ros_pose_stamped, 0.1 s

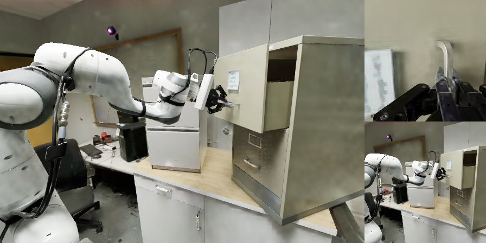R 637 -274 531, 66 -66 -36, -26 25 -93, 12. Camera -86 -496 639, 81 54 -24, 54 -84 -5
pose: {position: {x: 0.6373, y: -0.2742, z: 0.5312}, orientation: {x: -0.321, y: 0.760, z: -0.522, w: 0.216}}
gripper: {position: 0.0123}

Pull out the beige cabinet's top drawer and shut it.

pose: {position: {x: 0.6849, y: -0.3131, z: 0.5292}, orientation: {x: -0.314, y: 0.763, z: -0.522, w: 0.216}}
gripper: {position: 0.0000}
